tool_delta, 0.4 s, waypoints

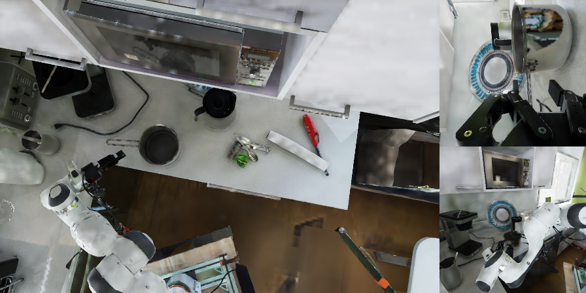R -399 1362 155, 82 12 56, -14 99 -1, 50. Camera 1467, 0 99 14, 100 0 0

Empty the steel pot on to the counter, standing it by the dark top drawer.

R516450481501501502499
